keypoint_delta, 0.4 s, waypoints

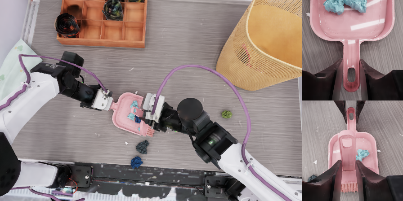R -27 604 68, -89 38 26, 30 4 95, 22. L -164 702 118, 67 70 -22, -31 0 -95, 25. Camera 751, 0 98 18, 100 0 0

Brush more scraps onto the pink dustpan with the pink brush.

R502439486502483529490481487 L501499501506501523490501475
